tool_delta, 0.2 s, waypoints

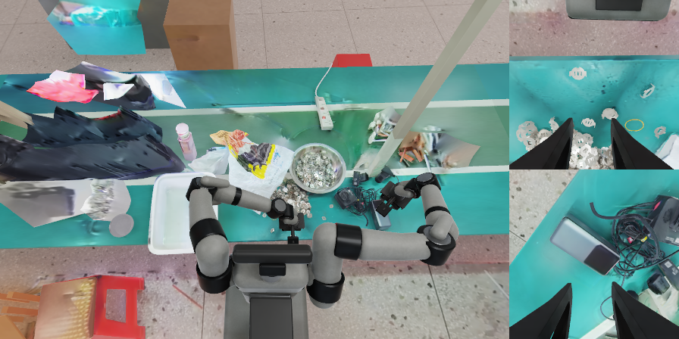R 519 1150 464, 0 100 0, -70 1 72, 33. L 129 1262 403, 1 100 1, -100 1 -1, 31. Camera 1352, -2 88 48, 100 2 0

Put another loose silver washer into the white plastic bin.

R500500500500500500501 L513480534499500500502
